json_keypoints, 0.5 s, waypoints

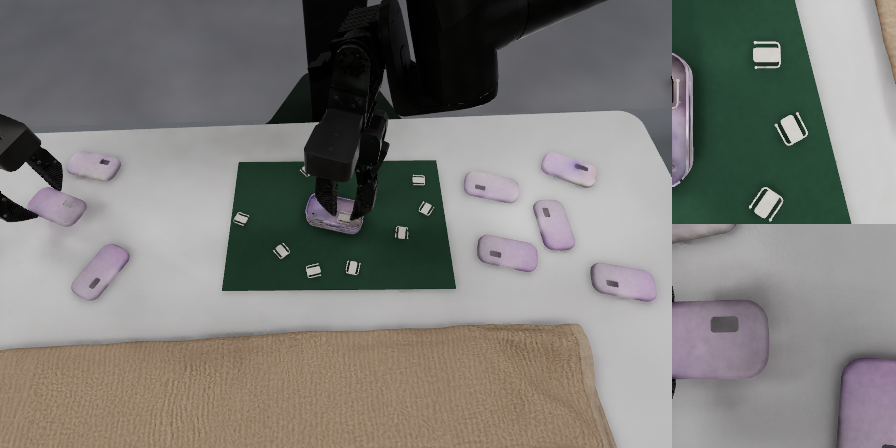R 380 -462 36, 0 1 -100, 90 -43 0, 46. L 419 -2 40, 23 -7 -97, -31 -95 0, 23. Camera 715 -23 559, -47 1 -88, 4 100 -1
{"right": {"points": [380.2, -462.5, 155.9, 349.8, -447.5, 36.0, 409.9, -476.1, 35.7]}, "left": {"points": [391.7, 6.5, 156.3, 412.4, -23.0, 39.8, 425.7, 18.1, 39.8]}}

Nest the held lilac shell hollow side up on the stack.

{"right": {"points": [380.2, -462.6, 155.8, 353.1, -449.1, 35.9, 406.6, -474.6, 35.6]}, "left": {"points": [375.8, 10.1, 169.9, 402.7, -20.3, 55.0, 415.5, 19.6, 55.1]}}
